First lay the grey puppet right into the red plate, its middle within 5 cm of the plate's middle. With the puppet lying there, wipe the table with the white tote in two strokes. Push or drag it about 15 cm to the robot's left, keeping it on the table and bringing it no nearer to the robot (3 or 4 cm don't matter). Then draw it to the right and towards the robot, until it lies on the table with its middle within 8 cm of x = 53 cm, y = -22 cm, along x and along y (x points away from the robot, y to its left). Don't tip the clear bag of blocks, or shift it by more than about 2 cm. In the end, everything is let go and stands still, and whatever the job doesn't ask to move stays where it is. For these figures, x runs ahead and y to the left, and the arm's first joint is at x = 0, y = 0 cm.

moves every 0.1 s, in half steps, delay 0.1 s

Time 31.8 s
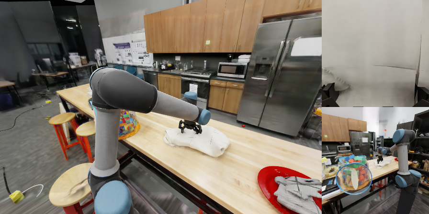C525 R540642429500600500587500451085

R527504464
R527502464
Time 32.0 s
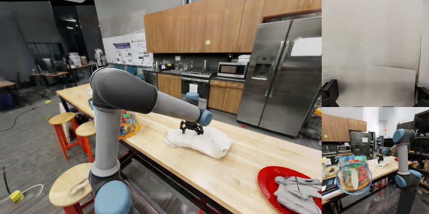C525 R542642428500600500587500451085

R528502462
R531502459
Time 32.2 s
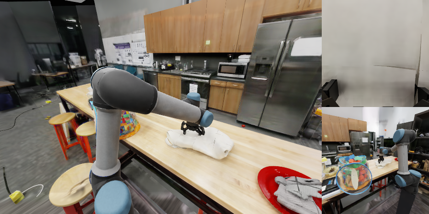C525 R544642425500600500587500451085

R531502459
R531502457
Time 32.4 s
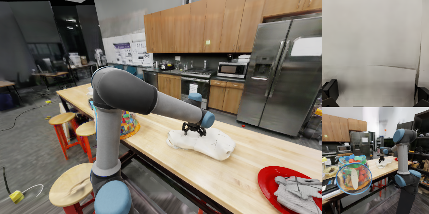C525 R545642424500600500587500451085

R531502457
R533502458
